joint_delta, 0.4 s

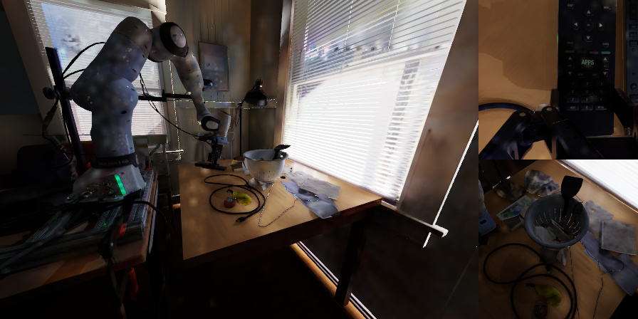R joints 37 34 -6 -124 37 147 45, 427 303 63, -21 21 -95, 71 70 -1, 56. Camera 171 -675 387, 40 87 -28, 91 -42 0

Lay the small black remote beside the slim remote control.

R482554522529523529472460
